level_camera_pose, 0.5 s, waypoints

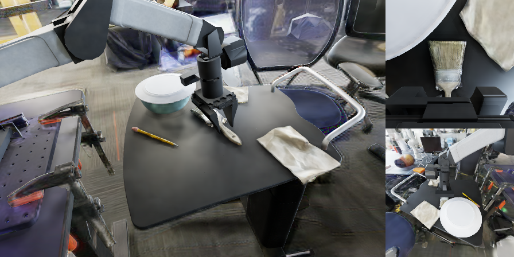R 59 408 511, 9 100 4, 87 -10 49, 40. Camera 422, -5 62 78, 100 7 0
R515602378509600504587490549040

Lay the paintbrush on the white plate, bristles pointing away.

R514602377508600504587491549000
